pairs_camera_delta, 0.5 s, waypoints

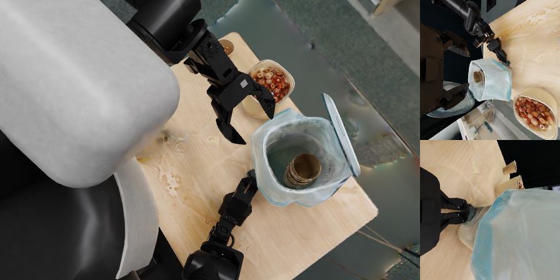R 133 126 1028, 45 -52 72, 84 51 -16, 0. L 114 -20 768, 52 63 58, 73 -68 8, 81. Camera 1041, 0 -30 -95

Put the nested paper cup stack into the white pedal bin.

R: position x=-7 y=+8 z=+7 rotation rx=-1.0 ry=-1.2 rz=+0.1 | L: position x=-22 y=-7 z=-1 rotation rx=-0.3 ry=-0.4 rz=+0.1 grip=-1
